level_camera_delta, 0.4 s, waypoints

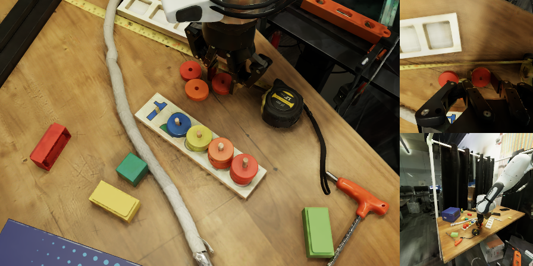R 39 529 366, 0 100 -1, 81 0 -58, 36. Camera 546, 0 89 45, 100 0 0

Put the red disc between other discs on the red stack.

R505418471501534499489
